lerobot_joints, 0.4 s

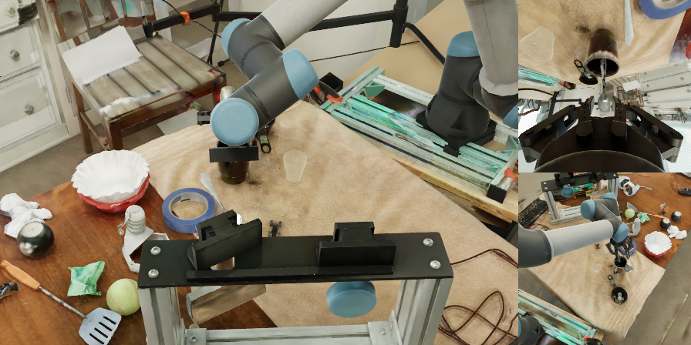R joints -189 -60 88 -90 -141 -55, 560 -144 159, -41 -72 -56, 87 -50 0, 37. Camera 1086 731 910, -42 -62 -67, -83 56 0
{"j1.pos": -188.8, "j2.pos": -59.6, "j3.pos": 87.9, "j4.pos": -90.3, "j5.pos": -140.5, "j6.pos": -55.1, "grip.pos": 44}

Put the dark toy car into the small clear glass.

{"j1.pos": -188.0, "j2.pos": -59.2, "j3.pos": 86.3, "j4.pos": -88.2, "j5.pos": -140.1, "j6.pos": -54.2, "grip.pos": 44}
